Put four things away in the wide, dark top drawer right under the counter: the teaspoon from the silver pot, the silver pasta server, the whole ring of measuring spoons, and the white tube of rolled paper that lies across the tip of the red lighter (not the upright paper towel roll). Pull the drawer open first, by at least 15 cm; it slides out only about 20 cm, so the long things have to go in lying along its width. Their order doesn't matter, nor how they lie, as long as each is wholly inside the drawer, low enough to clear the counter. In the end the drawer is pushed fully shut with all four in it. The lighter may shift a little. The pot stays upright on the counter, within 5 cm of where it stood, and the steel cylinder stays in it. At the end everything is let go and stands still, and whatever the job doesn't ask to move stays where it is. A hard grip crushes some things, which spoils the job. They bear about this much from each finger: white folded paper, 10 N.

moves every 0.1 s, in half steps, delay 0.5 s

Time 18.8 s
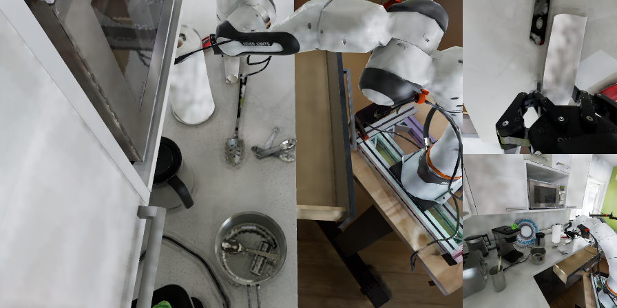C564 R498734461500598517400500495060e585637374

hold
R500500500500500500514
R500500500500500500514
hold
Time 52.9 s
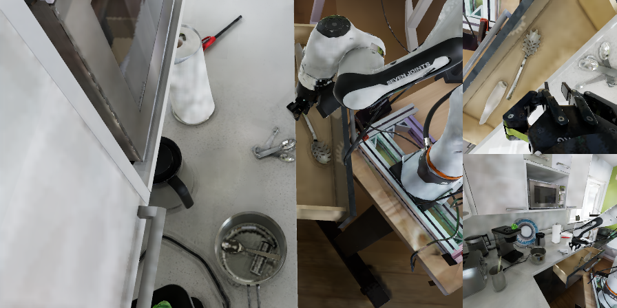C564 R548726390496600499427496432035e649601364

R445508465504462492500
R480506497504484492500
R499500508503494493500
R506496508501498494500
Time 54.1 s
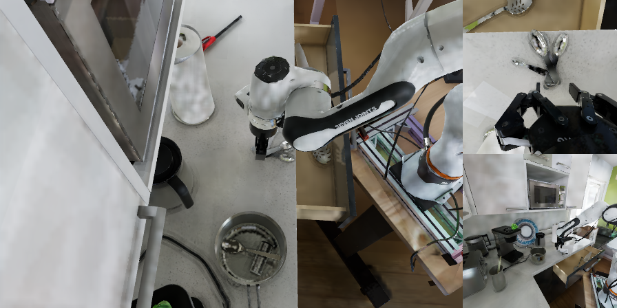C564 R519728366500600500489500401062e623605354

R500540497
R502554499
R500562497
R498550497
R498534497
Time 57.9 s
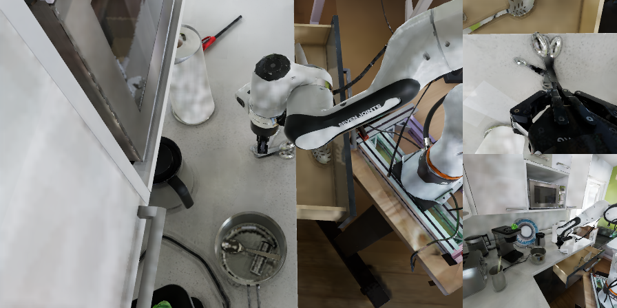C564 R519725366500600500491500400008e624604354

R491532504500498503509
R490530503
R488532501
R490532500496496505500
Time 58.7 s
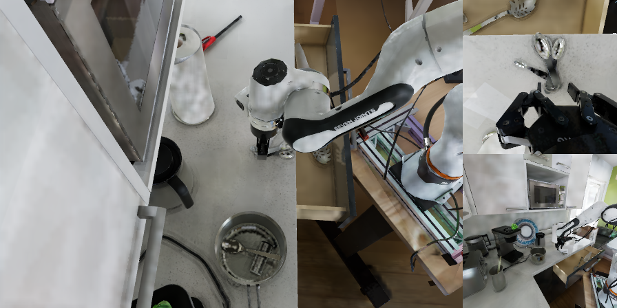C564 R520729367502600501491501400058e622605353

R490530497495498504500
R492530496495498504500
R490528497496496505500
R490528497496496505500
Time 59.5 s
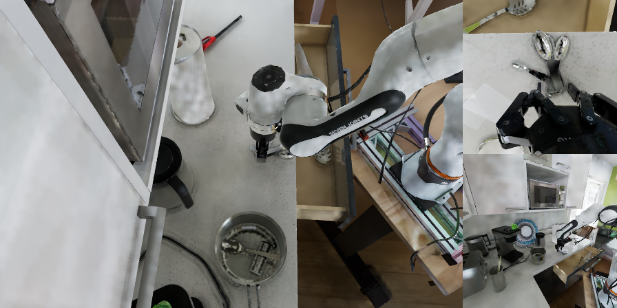C564 R520734367503600502491502400058e619607352

R492526496496498505500
R494524495495496504500
R494524495495496504500
R500500500500500500500
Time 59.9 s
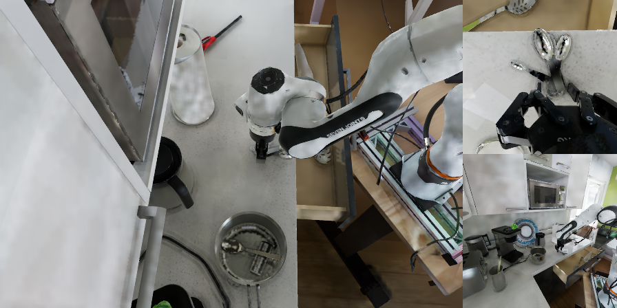C564 R520736367502600502491502400058e618607352

hold
hold
hold
R496498498498498501500
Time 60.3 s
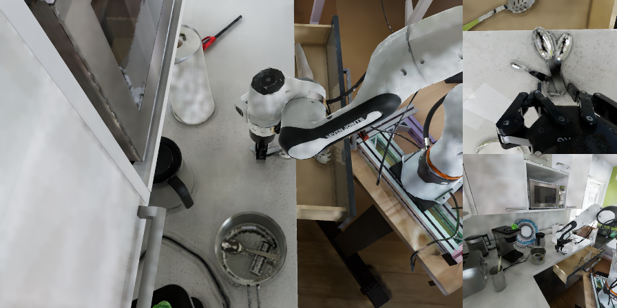C564 R519736367502600502491502400058e618607352

R491494494496498505500
R491494494496498505500
R491494494496498505500
R492496496495498504460
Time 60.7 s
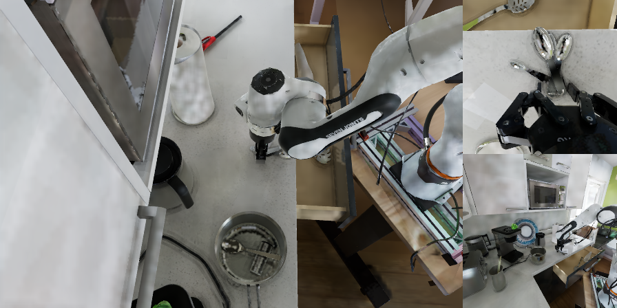C564 R519736367502600502491502400058e618607352

R494498495495498504460
R494500495497498502460
R495500496497498502460
R496502498498498501463
R497504500498498501463
R501506502500500500470
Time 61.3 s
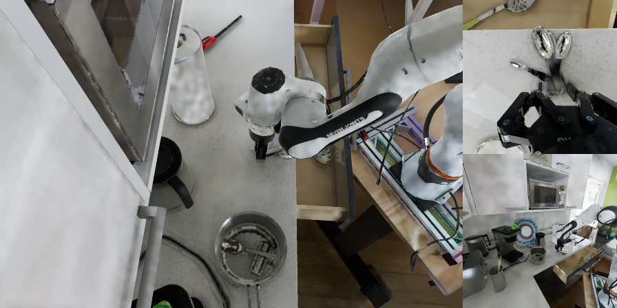C564 R519736367501600501491501400050e618607352

R502510503500500500477
R505510504502500499482
R506510501502500499484
R506510501502500499484
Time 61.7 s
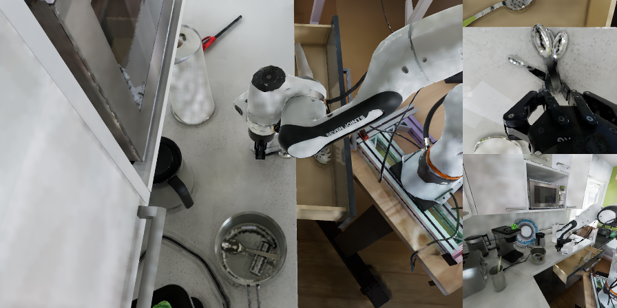C564 R518735366500600500492500400027e618607352

R506510501502500499484
R506510501
R506510501
R506504501
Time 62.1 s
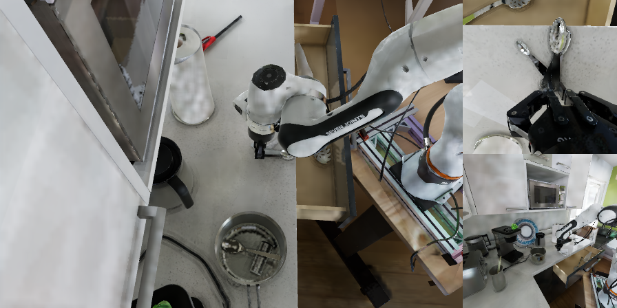C564 R518734366500600500492500400016e618607352

R506498501
R506498501502500499524
R506498501502500499524
R518474502502500499527
R530450500502500499518
R562446497502498499523
R593444492500500500514
R621452486500500500527
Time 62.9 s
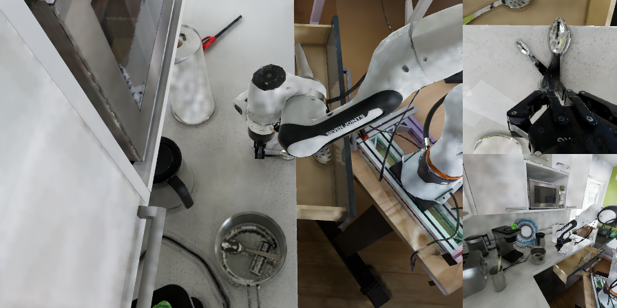C564 R518734366500600500492500400020e619607352

R638460482500500500518
R607468484500500500511
R569472487
R534474493
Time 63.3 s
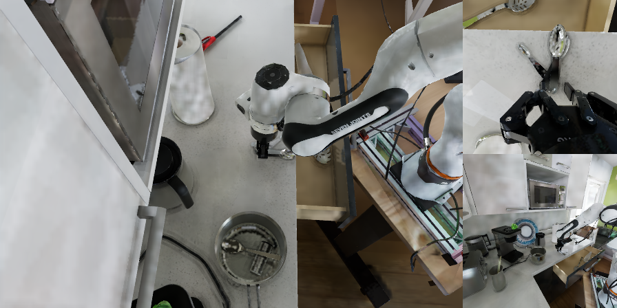C564 R521733366500600500494500400048e622605353

R513480498
R506482501
R503486500
R502490499
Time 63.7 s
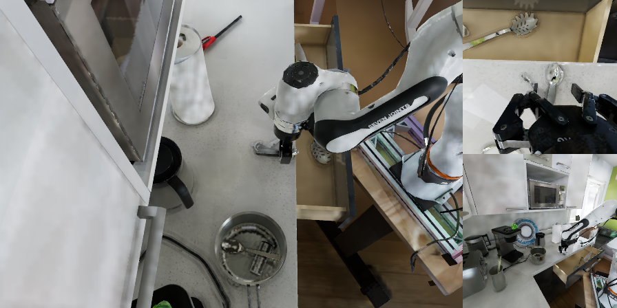C564 R536730365501600500495500400071e635601358

R503494498
R503496498
hold
hold
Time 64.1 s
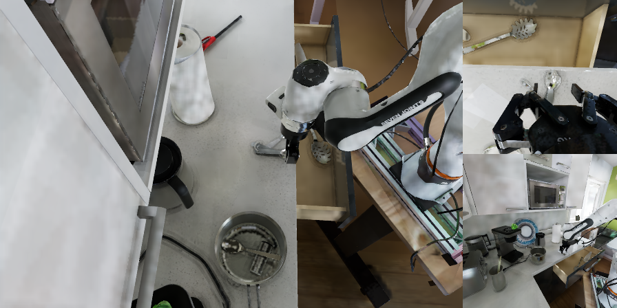C564 R539728364500600500495500400071e640601360

hold
hold
hold
hold
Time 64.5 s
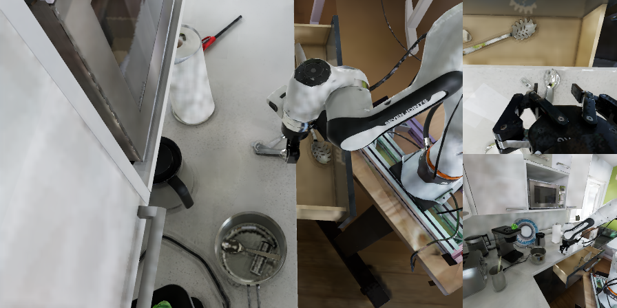C564 R539727364500600500494500400071e641601360

hold
hold
R501520502500500500492
R504538502500500500492
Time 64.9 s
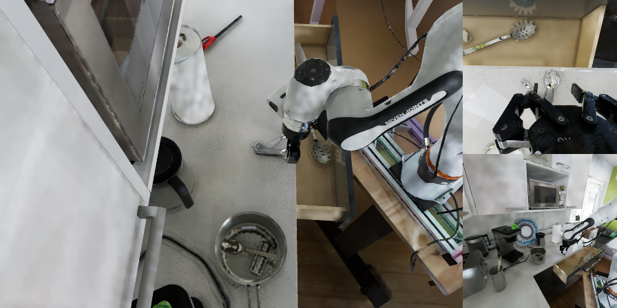C564 R539727364500600500494500400071e642601360

R504552502500500500494
R500560500
R494550499
R492536499
R489522498
R489514498
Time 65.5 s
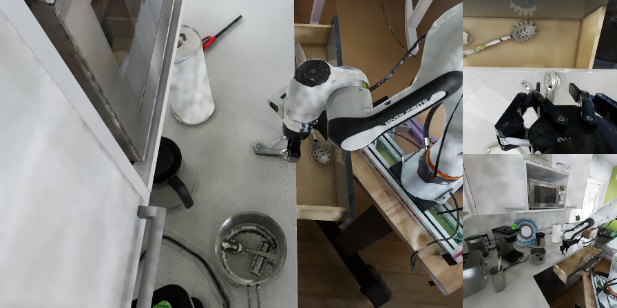C564 R540728364501600500494500400062e641601360

R489512498496500505460
R492512499497500502460
R496510498497500502460
R497506500498500501460
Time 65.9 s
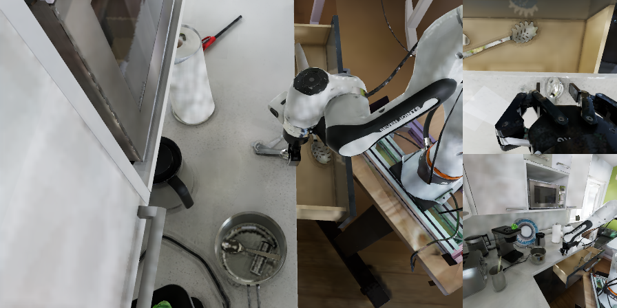C564 R541733364502600502494502400062e638601359

R500502500500500500460
R500500500500500500470
R503500500500500500473
R503498500500500500473
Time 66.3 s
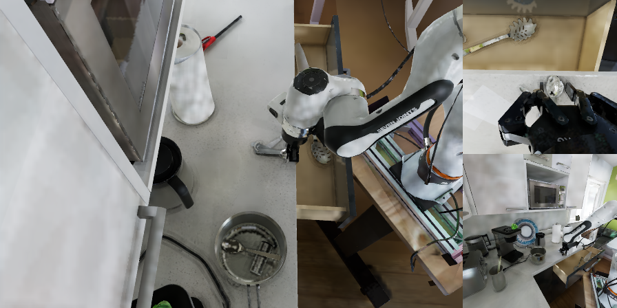C564 R540735364500600500493500400045e637601359

R503498500500500500473
R503498500
R503498500
R503498500
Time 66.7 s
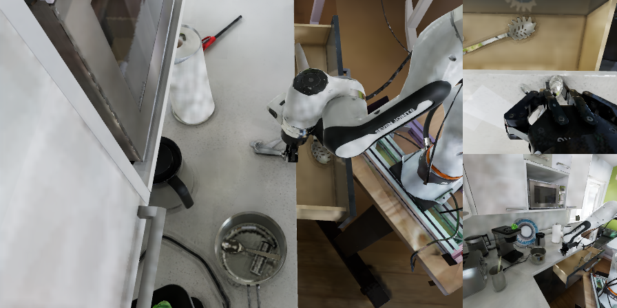C564 R540735364500600500493500400027e636601358

R503478500
R503456500
R503436500
R503418500
R502430503
R502448506
R503468508
R503480508505502496490
R503486508505502496490
R499486506
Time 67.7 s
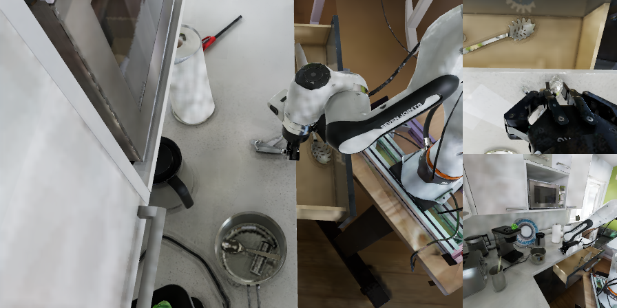C564 R540730363499600498494498400027e640601360

R498488504
R497492502
hold
hold
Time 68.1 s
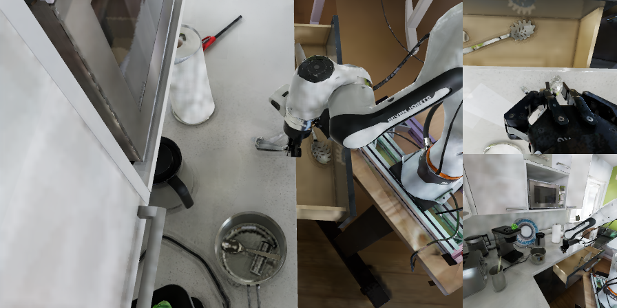C564 R540726364499600498494498400027e643600361

hold
hold
R523504484500526500490
R544504468500552500490
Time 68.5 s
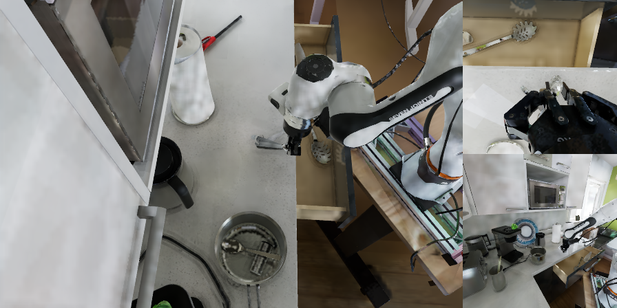C564 R540725364500600500494500400027e644600361

R566506455500572500490
R580506447498582501490
R589506445498588501490
R592506446498590504490
R591510449498594504490
R588516451498594504490
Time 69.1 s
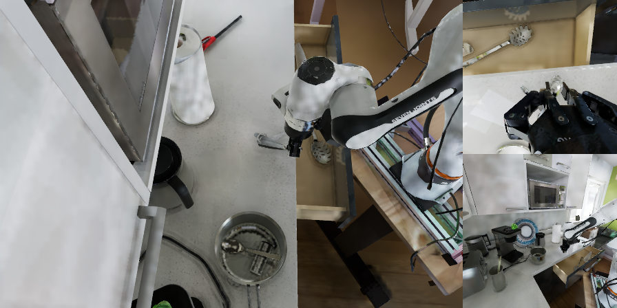C564 R541725363501600500483500401027e644600361

R574538459498578504490
R560558464496560505490
R537586473494536505490
R522608482494520505490
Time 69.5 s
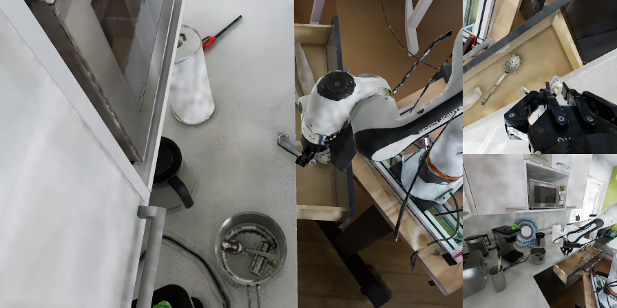C564 R553726354502600501438502422027e654600361

R510622490494510502490
R503630493496506501490
R499634496497504500490
R496636498
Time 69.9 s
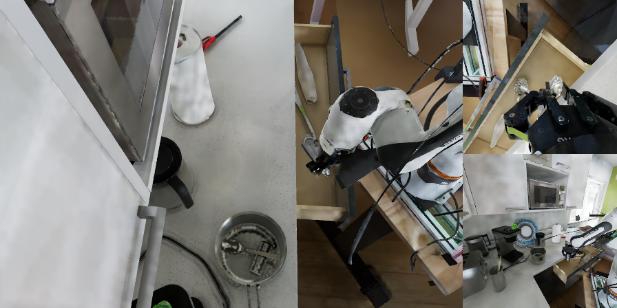C564 R563730348501600502414502450027e660600360

R498630497
R498624497
R496608498
R490594500
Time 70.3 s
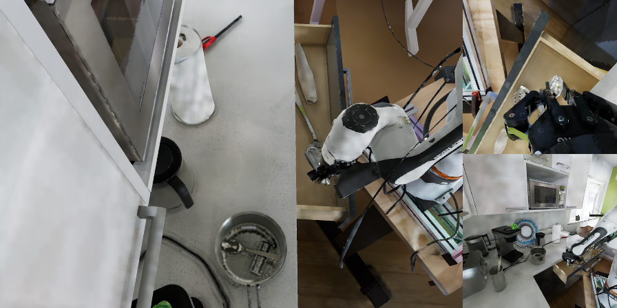C564 R565745347500600501411500454027e650600357

R488584501
R489578505
R490558510
R492540513
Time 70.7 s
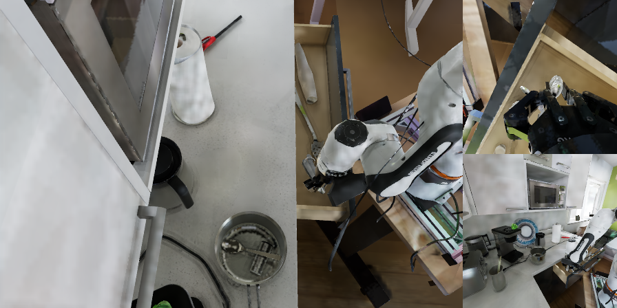C564 R566761347500600500410500456027e630603352

R492522513
R492512513
R494508512500500503518
R497506512500500503518
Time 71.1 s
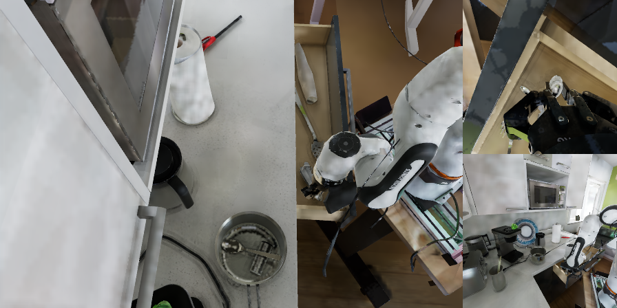C564 R566772345501600500410501456027e617608348

R500508510500500503518
R500506507501500502511
R502506503
R503504500
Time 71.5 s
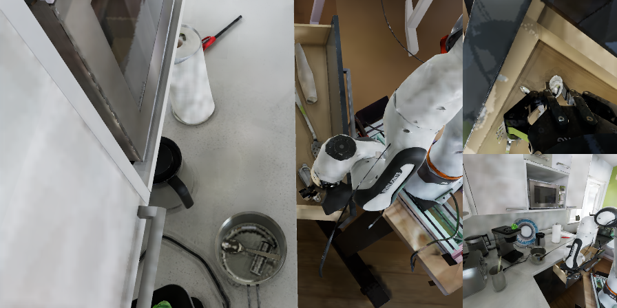C564 R565775345501600500410501456027e612610348

hold
hold
hold
hold
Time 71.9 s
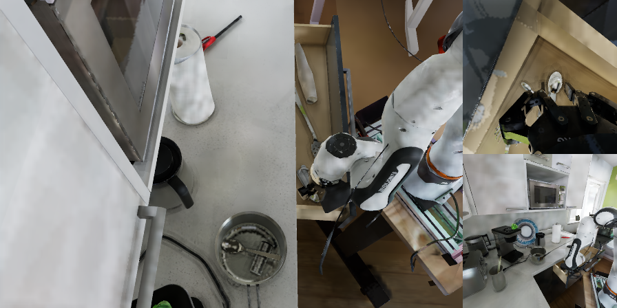C564 R565776347500600500410500456045e611611348

hold
hold
hold
hold
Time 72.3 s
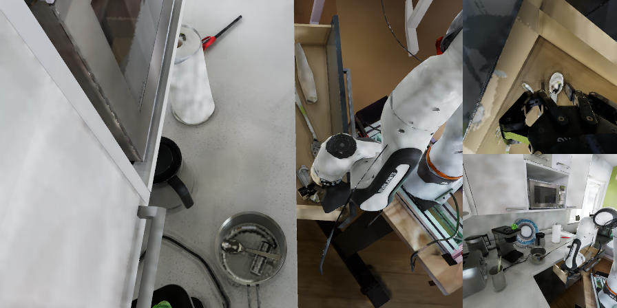C564 R565776347500600500410500456045e611611348

R507470500
R512440499
R513400498
R519368492
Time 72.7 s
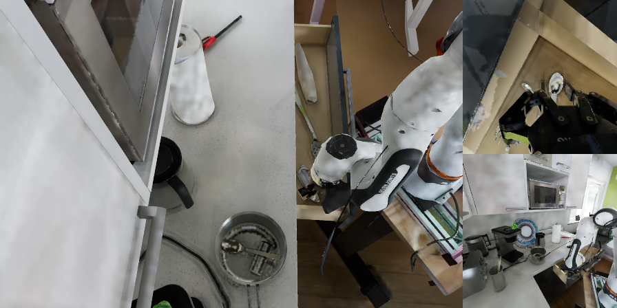C564 R565776347500600500411500455045e611611348

R523346491
R526336491
R528336497
R527338500
